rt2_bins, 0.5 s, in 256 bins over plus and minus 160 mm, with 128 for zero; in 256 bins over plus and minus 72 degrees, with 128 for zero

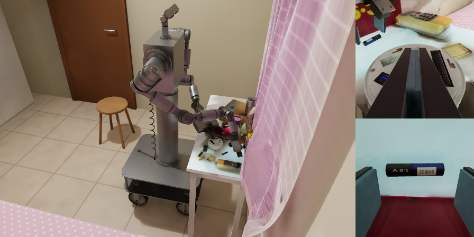R 534 -198 30, 32 4 -95, -7 100 2, 55. L 358 -134 68, 59 -76 -29, -79 -61 0, 0. Base. Camera 459 -1510 1138, -20 80 -56, 97 24 0

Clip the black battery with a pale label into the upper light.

0 130 126 124 127 127 128 85 128 128 128 128 128 128 255 128 128 128
